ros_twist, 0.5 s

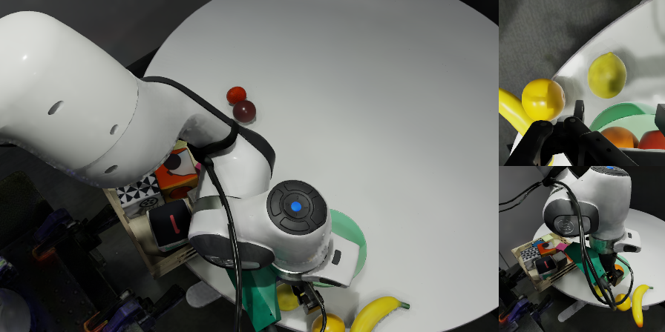R 447 -289 105, 7 -1 -100, 27 96 1, 72. Camera 219 -434 986, 32 37 -87, 75 -66 0

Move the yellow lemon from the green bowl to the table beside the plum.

twist: {linear: {x: -0.014, y: -0.004, z: -0.024}, angular: {x: 0.00, y: 0.01, z: -0.01}}
gripper: {position: 0.072}
